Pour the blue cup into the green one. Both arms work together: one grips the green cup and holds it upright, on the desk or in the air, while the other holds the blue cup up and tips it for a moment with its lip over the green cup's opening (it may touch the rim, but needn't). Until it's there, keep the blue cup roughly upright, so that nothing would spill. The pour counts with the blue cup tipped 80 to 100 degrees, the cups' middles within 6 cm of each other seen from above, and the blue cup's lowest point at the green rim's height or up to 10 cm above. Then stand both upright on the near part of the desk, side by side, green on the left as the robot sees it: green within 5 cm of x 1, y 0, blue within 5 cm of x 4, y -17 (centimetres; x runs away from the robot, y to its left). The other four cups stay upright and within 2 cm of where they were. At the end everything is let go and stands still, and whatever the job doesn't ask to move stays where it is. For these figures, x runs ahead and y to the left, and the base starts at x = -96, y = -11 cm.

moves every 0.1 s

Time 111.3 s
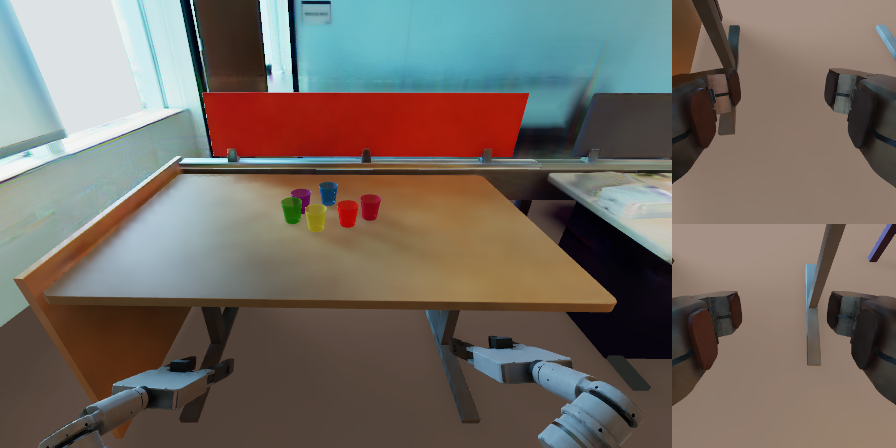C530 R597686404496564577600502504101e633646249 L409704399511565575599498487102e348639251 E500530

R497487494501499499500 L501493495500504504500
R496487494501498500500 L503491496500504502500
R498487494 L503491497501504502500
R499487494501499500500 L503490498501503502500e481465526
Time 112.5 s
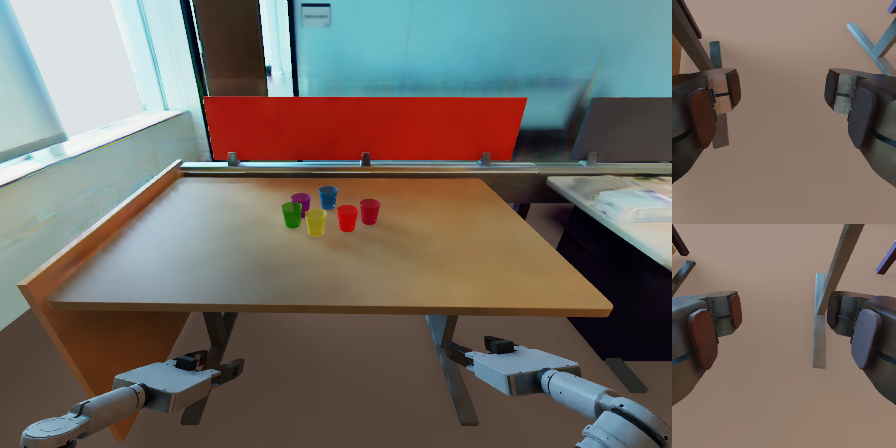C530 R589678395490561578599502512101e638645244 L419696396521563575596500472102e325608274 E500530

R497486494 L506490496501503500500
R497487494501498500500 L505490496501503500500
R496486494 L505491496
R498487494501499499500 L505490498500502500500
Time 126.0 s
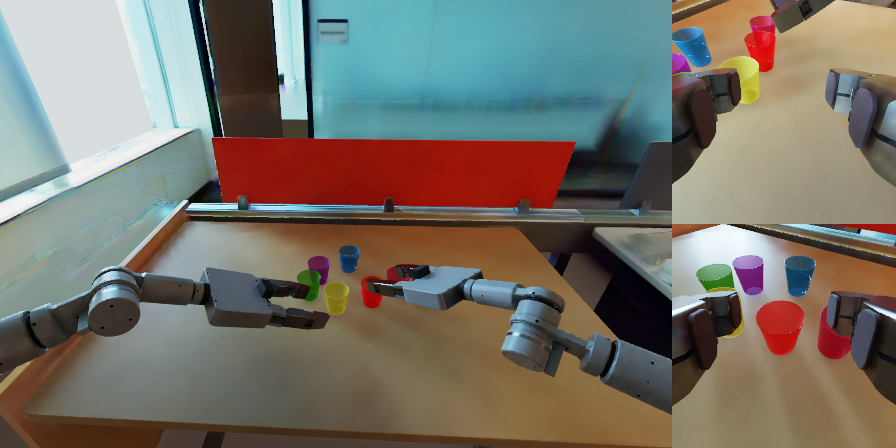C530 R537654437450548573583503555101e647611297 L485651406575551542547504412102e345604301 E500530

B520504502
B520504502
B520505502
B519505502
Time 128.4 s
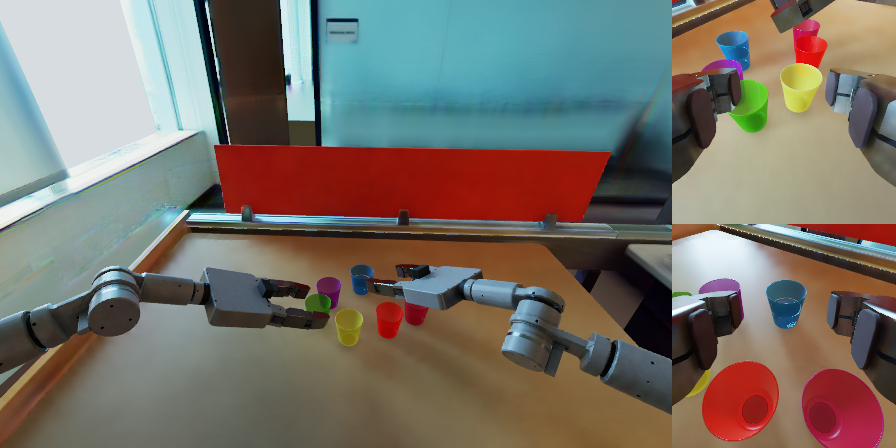C530 R537654437450548573583503555101e647611297 L485651406575551542547504412102e345604301 E500530

B519505502
B519505502
B519504502
B520504502
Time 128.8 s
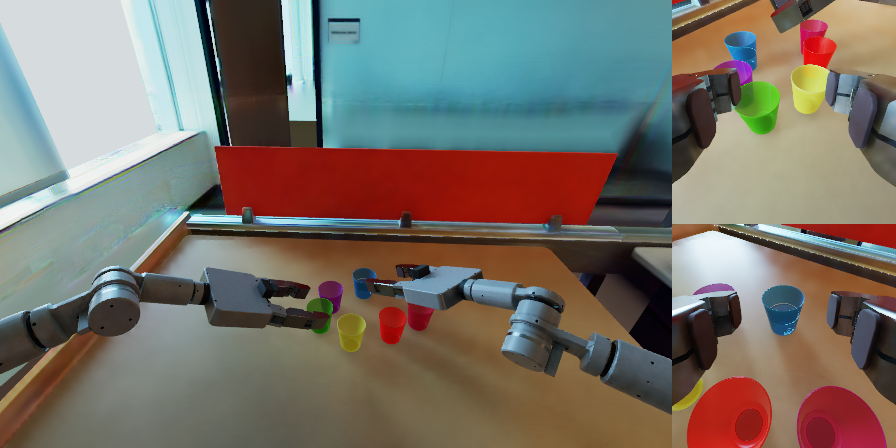C530 R537654437450548573583503555101e647611297 L485651406575551542547504412102e344604301 E500530

B520504502
B520505502
B520505502
B519505502
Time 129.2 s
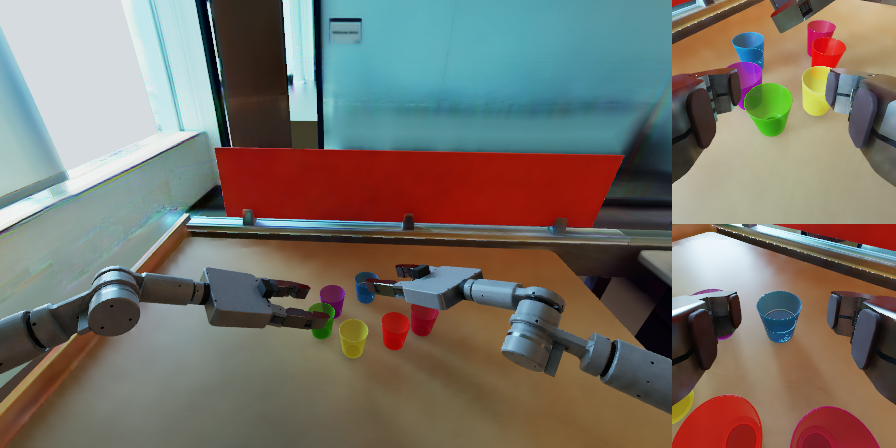C530 R537654437450548573583503555101e647611297 L485651406575551542547504412102e345604301 E500530

B519505503
B519505502
B520505502
B520505502
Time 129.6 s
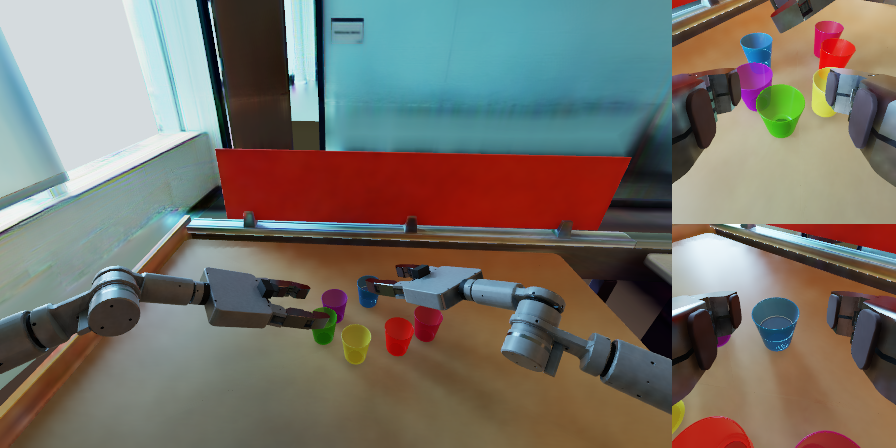C530 R537654437450548573583503555101e647611296 L485651406575551542547504412102e345604301 E500530

B515504502
B510503501
B505502501
hold
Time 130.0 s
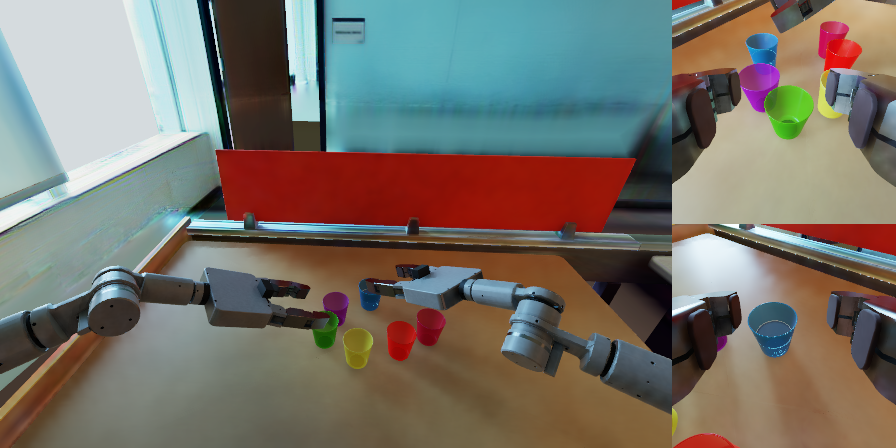C530 R537654437450548573583503555101e647611297 L485651406575551542547504412102e344605301 E500530

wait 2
R496505500501499501500 L498505497
R493509499 L497510495501500499500
R493512497 L497512494
R492512497 L497512493500501499500e499514488
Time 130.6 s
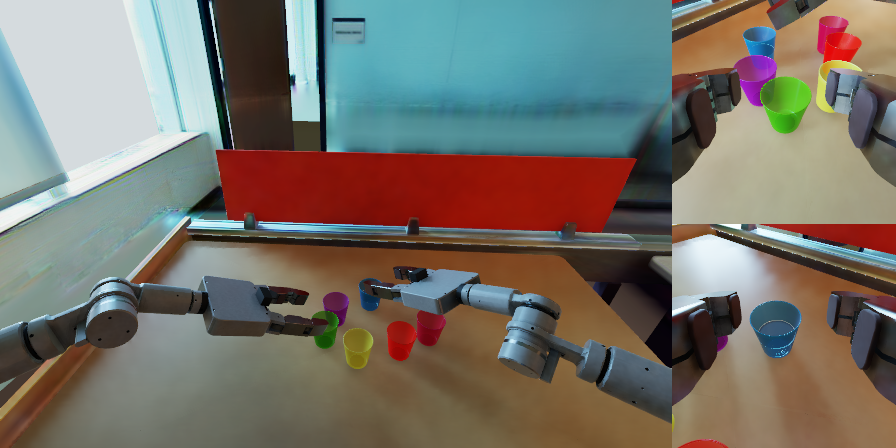C530 R535655437450546573583503556101e646613296 L484655404576550542547503412102e343607299 E500530

R492512499 L499512496e502515490
R494513501 L500513499500500498500
R494513501500499500500 L502513499
R494512500 L501513499501500499500
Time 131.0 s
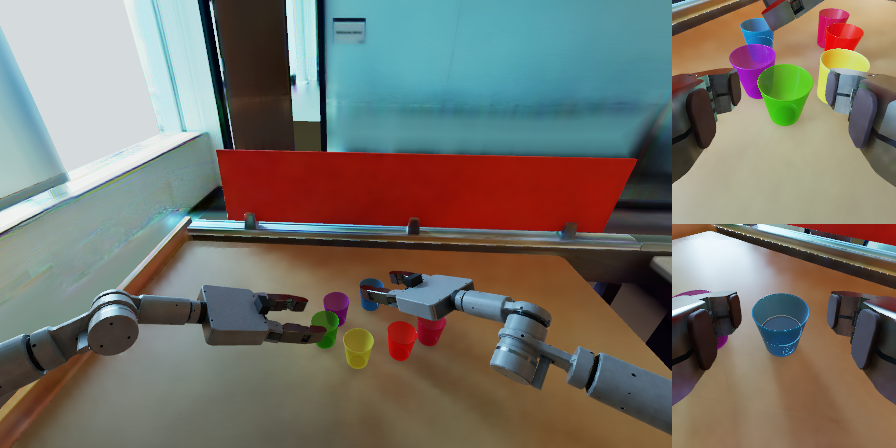C530 R532661438449546573583503556101e643616295 L483661403577548542546503411102e344612295 E500530

R496512502 L503512500
R497513503 L503514501
R497513503 L504513502
R497513503 L504512502
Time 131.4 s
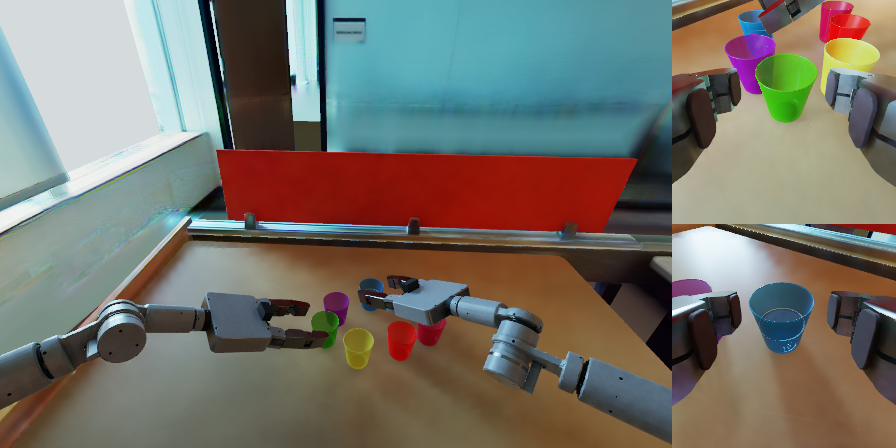C530 R531667439449546573583503556101e640618295 L484666404577548542546504411102e346615295 E500530

R496513503 L504512501
R497513503 L504512501e509510498
R497513503 L504512502e510511498
R497513503 L504511502
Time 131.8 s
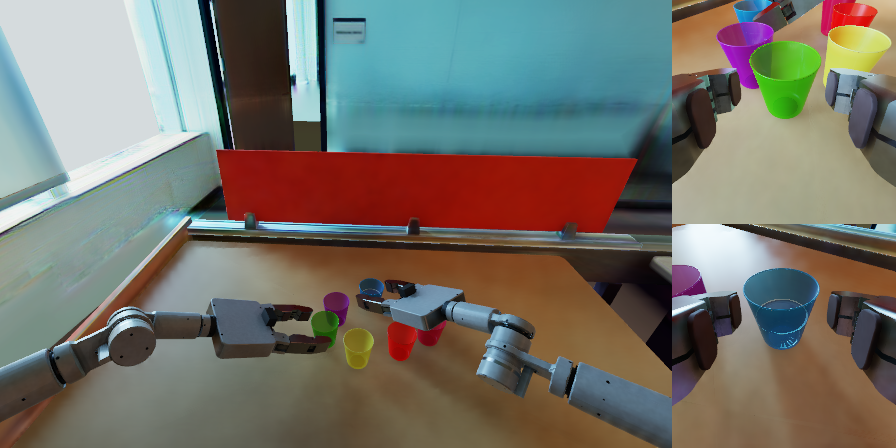C530 R530672441449546573583503556101e637620295 L486672404577548542546504411102e349618294 E500530

R497510502 L503509501
R498507501 L502507501
R498503501501500500465 L502503501500500500464
R498501502500500500465 L502501501500500500464
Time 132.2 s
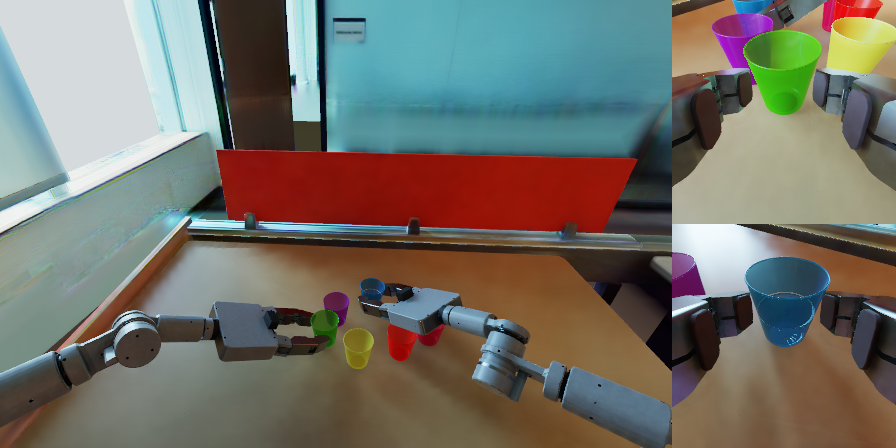C530 R529676441449546573583503556066e635621295 L487674405577548542546503411068e351619294 E500530

R498500502500500500465e502493505 L502500501500500500466
R499499502500500500471e502494504 L503499501500500500472
R500501502500500500483 L503499501500500500488
R498499502500500500485 L502500501500500500491
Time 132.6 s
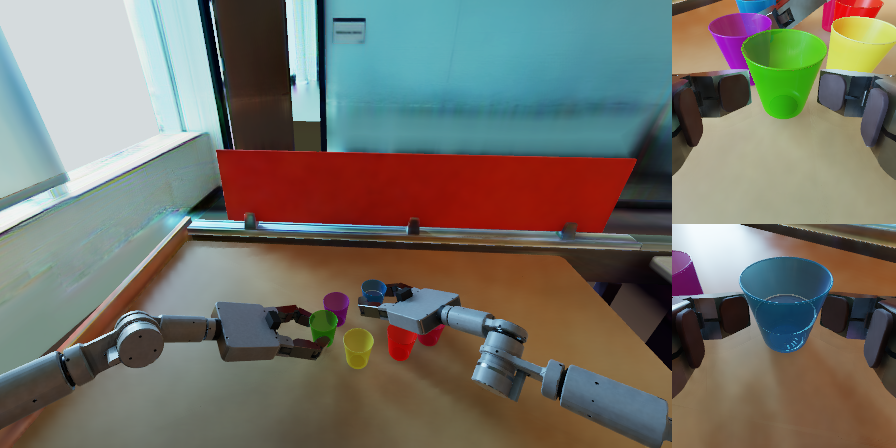C530 R529676442449546573583503556056e635620296 L488675405577548542546503411050e352619295 E500530

R499500502500500500485 L502500502500500500490
R499499502500500500485 L502499501500500500490
R499495501 L502499500e504504499
R499492501 Le504504498
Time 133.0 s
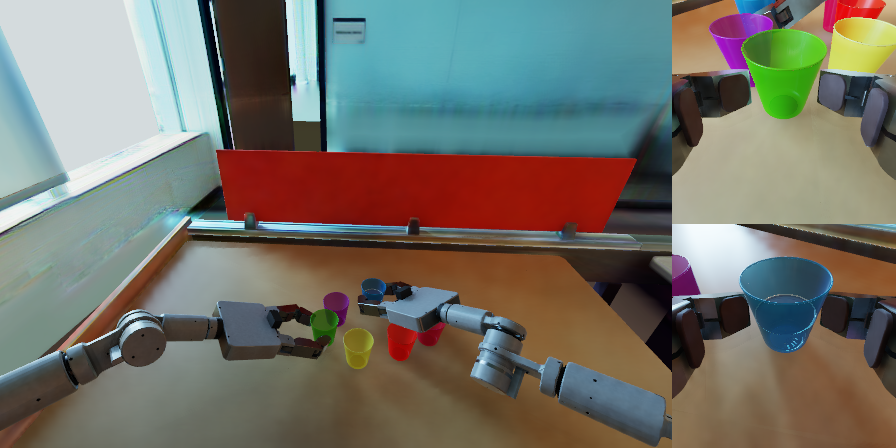C530 R528675443449546573583503556056e635620297 L488675406577548542546503411050e353620295 E500530

R500491500
R500492500
R500493501
R500493500
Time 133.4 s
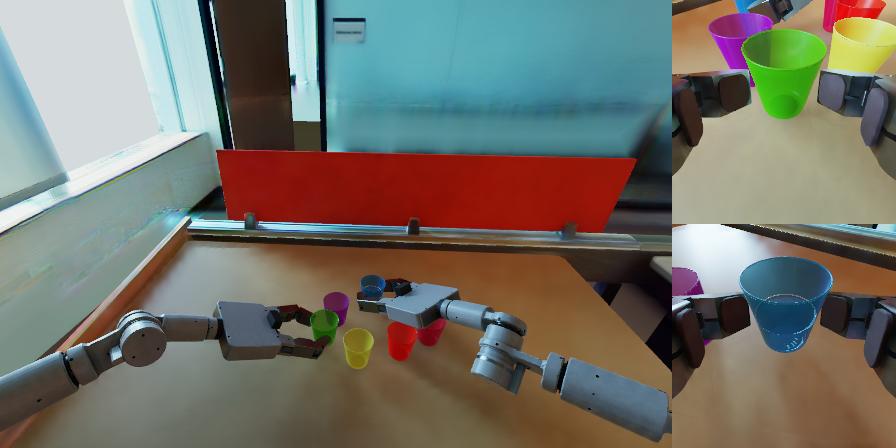C530 R528672442449546573583503556056e635618298 L489675406577548542546503411050e353620295 E500530

R500494500
R500495500
R500497500
R500497500
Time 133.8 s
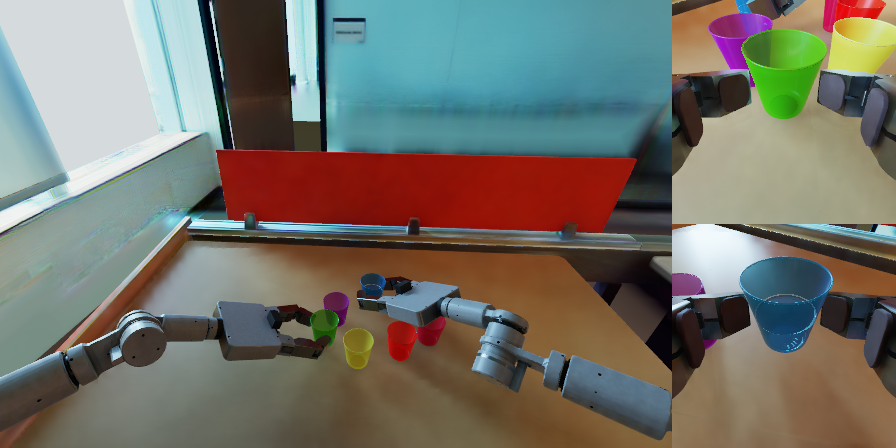C530 R528670442449546573583503556056e636618298 L489675406577548542546503411050e353620295 E500530

R500496500
R500496500
R501496500
R500497500
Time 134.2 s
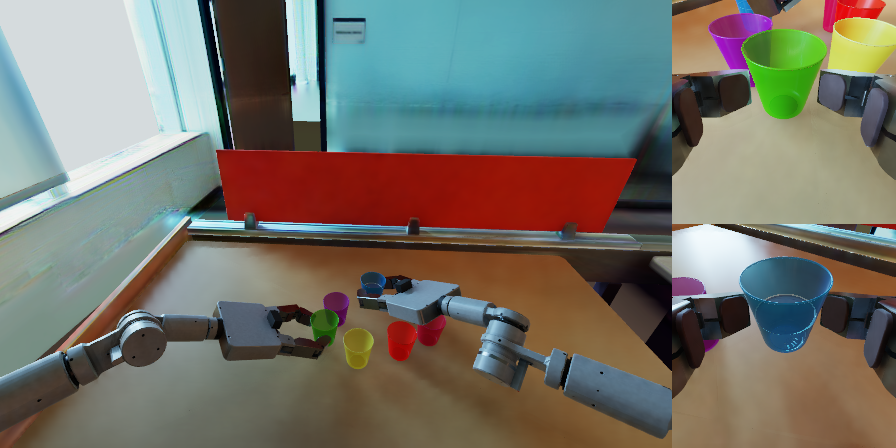C530 R528669442449546573583503556056e636617298 L489675406577548542546503411050e353620295 E500530

R500497501
R500497500
R500497500
R500497500
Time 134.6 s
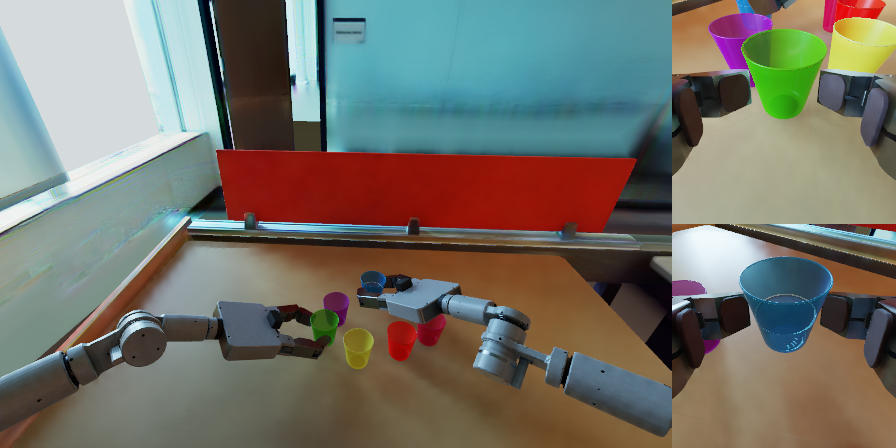C530 R528668442449546573583503556056e637617298 L489675406577548542546503411050e353620295 E500530

R500498500
R500498500
R500497500
R499497500
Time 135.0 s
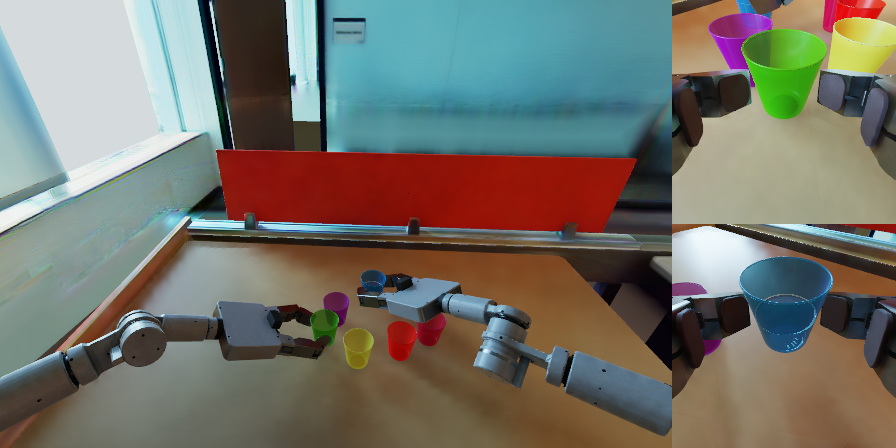C530 R528667442449546573583503556056e637616299 L489675406577548542546503411050e353620295 E500530

R500497500
R500497500
R500497500
hold
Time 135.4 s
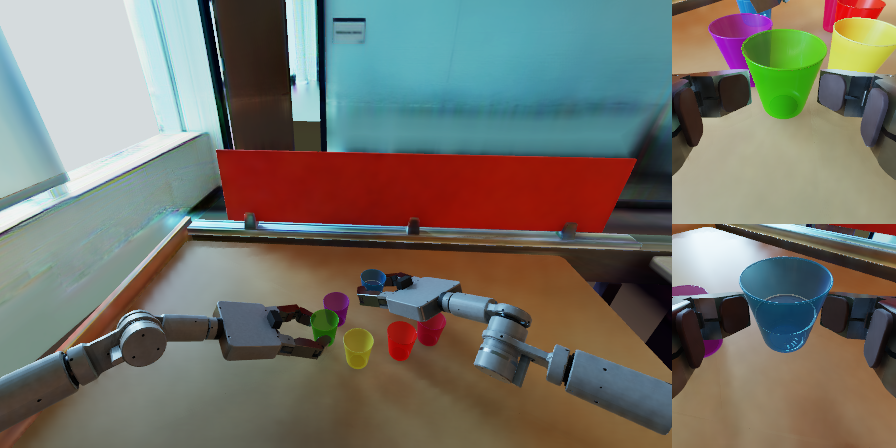C530 R528666442449546573583503556056e637616299 L489675406577548542546503411050e353620295 E500530

hold
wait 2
R499494500500499500490
R498488499500498500490
R499485499501498500490
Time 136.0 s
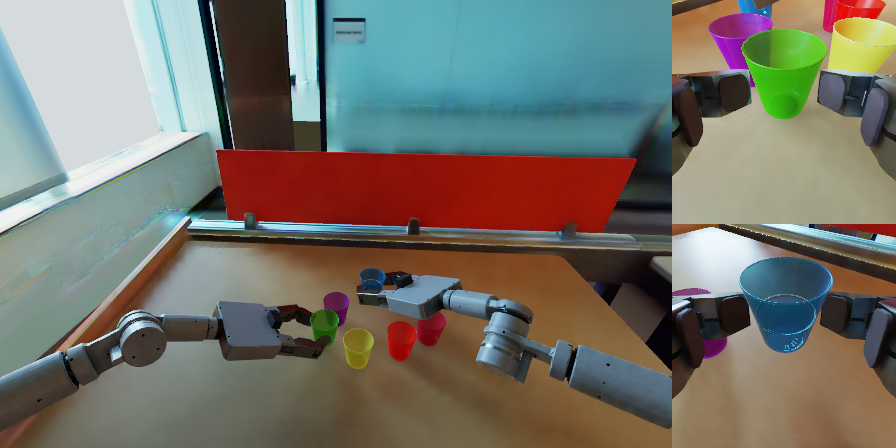C530 R527664442448546572582503558056e639613300 L489675406577548542546503411050e353620295 E500530

R499486499501498500490
R497487498500497500490
R496487496
R496487496500497500490
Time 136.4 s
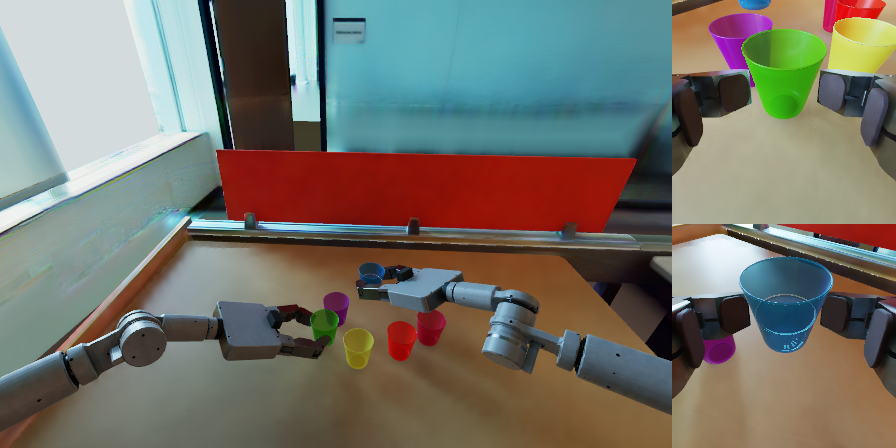C530 R525658440445546569579504561056e641608302 L489675406577548542546503411050e353620295 E500530

R494488495500497500490
R495489495501497499490
R492491493500496500490
R493491494500497500490
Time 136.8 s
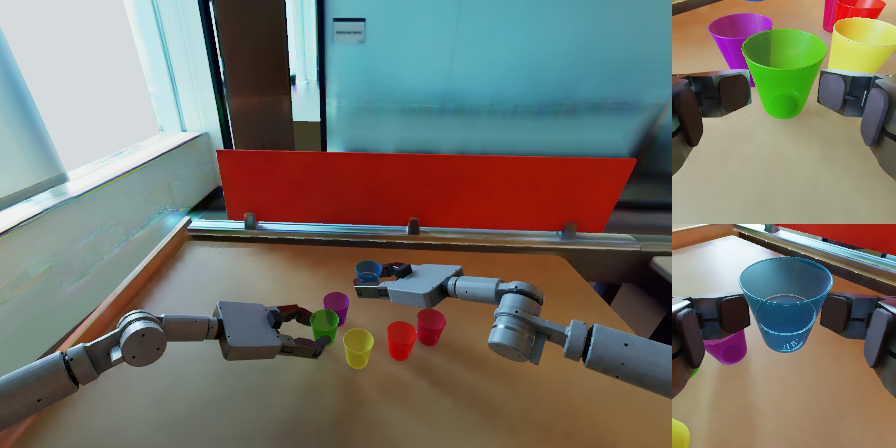C530 R523655438442546567577504564056e644604304 L489675406577548542546503411050e353620295 E500530

R493492494500497500490
R491494493500496500490
R491494493501496500490
R491494492500497500490
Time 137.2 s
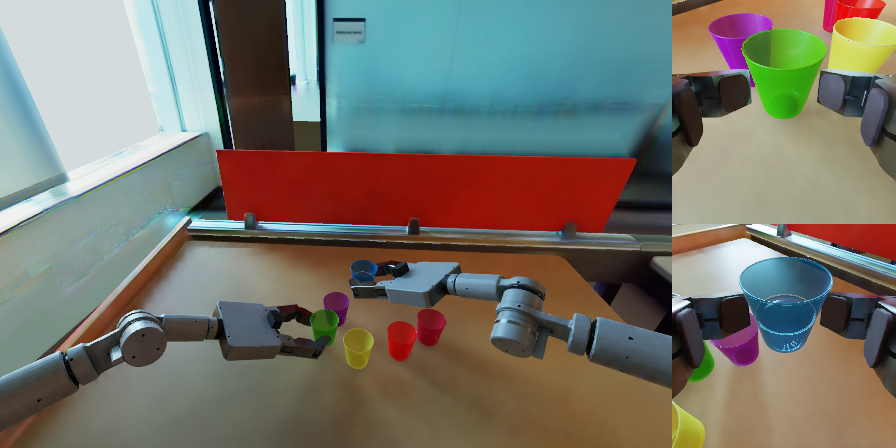C530 R519652435438546564573503569056e645599305 L489675406577548542546503411050e353620295 E500530

R492496492500497500490
R490495492501496500490
R491497492500497500490e503483506
R491497492500497500490e502482507
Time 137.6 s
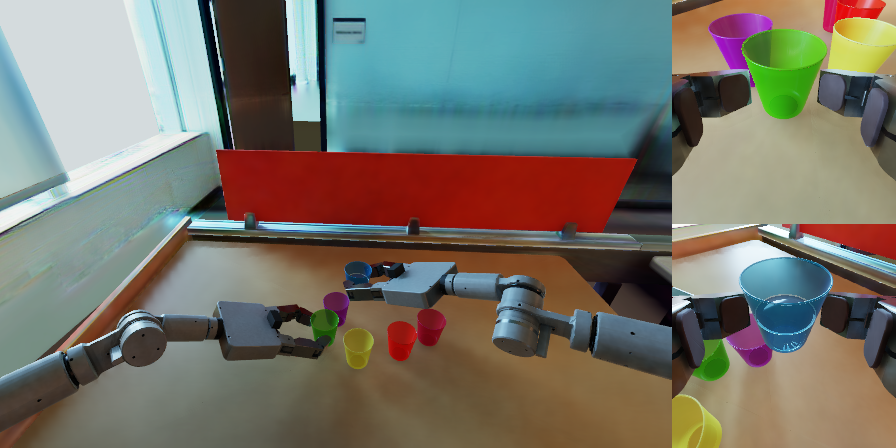C530 R514650431435546560569504572057e646595307 L489675406577548542546503411050e353620295 E500530

R492497493500496499490
R491497492500497499490
R490495492501497500490e499495502
R489497491500497500490
